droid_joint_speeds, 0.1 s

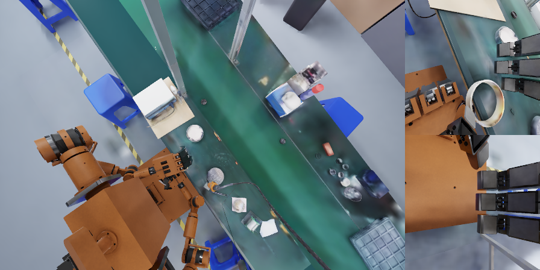R joints 108 -92 -143 -43 -47 -54 47, 111 81 -163, -16 -9 -98, -77 -61 18, 14, tips -134 -60 124, -112 -76 118, -91 -103 116, -69 -128 104. L joints -52 -80 -42 104 -44 38 -102, 231 90 33, -5 18 -98, 87 49 5, 70, tips -131 52 135, -172 141 123, -135 159 128, -110 184 116. Camera 424 53 1168, 5 8 -100, 81 -58 -1

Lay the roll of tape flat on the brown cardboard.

[0.00, 0.00, 0.00, 0.00, 0.00, 0.00, 0.00, 0.88, 0.000, 0.000, 0.000, 0.000, 0.000, 0.000, 0.000, 0.000, 0.000, 0.000, 0.000, 0.000, 0.12, -0.05, -0.06, 0.24, -0.17, -0.25, 0.23, 0.43, 0.000, 0.000, 0.000, 0.000, 0.000, 0.000, 0.000, 0.000, 0.000, 0.000, 0.000, 0.000]
